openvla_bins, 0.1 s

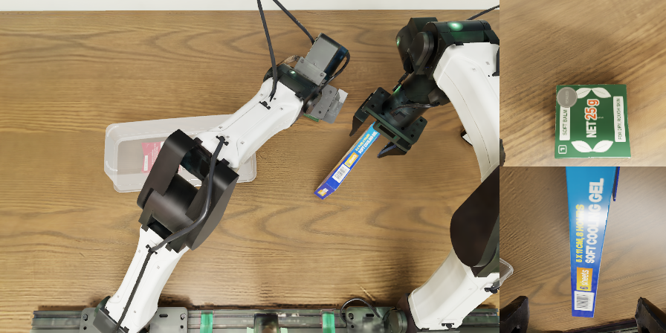R 224 -47 691, -28 47 84, 77 63 -10, 61. L 136 -158 801, 27 -19 95, 87 46 -16, 90. Camera 787, 0 -33 -95

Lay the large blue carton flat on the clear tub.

128 130 131 126 128 129 161 129 130 134 127 127 128 241
